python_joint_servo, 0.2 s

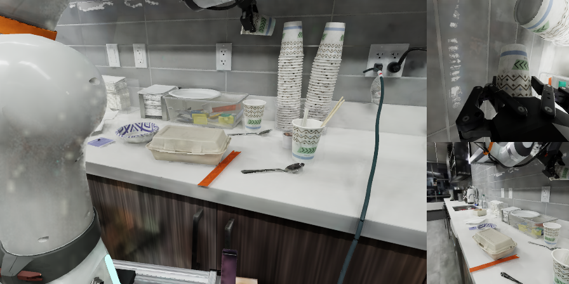R joints -25 16 4 -98 -12 170 -87, 773 -288 396, 76 -32 -56, -57 8 -82, 78. Camera -250 -262 332, 92 12 -38, 12 -99 0
arm.servo_j([-0.432, 0.275, 0.072, -1.711, -0.211, 2.968, -1.519])
arm.gripper.move(0.078)

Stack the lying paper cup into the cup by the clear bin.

arm.servo_j([-0.429, 0.260, 0.066, -1.731, -0.208, 2.978, -1.507])
